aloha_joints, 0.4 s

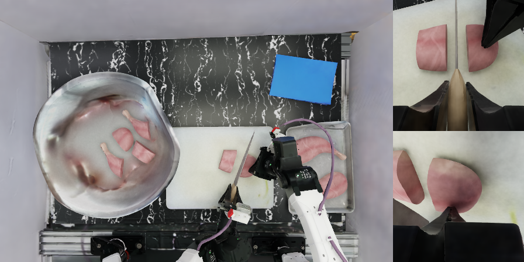R joints 9 104 71 -52 -17 28, 306 -194 56, 5 29 -96, -30 -91 -29, 0. L joints -75 115 65 16 -53 -26, 238 -123 74, 90 -28 -34, -30 -95 0, 20. Camera 455 0 852, -2 1 -100, 0 -100 -1
[-1.317, 2.013, 1.139, 0.284, -0.916, -0.452, 0.23, 0.155, 1.816, 1.247, -0.909, -0.290, 0.494, 0.00]

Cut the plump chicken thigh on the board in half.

[-1.424, 1.853, 1.124, 0.023, -1.037, -0.577, 0.00, 0.153, 1.806, 1.280, -0.929, -0.281, 0.489, 0.01]
